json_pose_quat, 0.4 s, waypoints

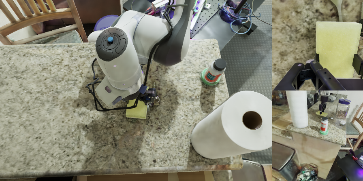R 623 229 34, -7 13 -99, -58 80 15, 58. Camera 792 382 733, -26 -25 -93, -67 74 0
{"arm": {"position": [0.623, 0.229, 0.034], "rotation": [0.014, 0.306, -0.949, -0.074], "gripper": 0.058}}

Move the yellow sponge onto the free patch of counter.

{"arm": {"position": [0.675, 0.187, 0.049], "rotation": [0.007, 0.352, -0.936, -0.019], "gripper": 0.018}}
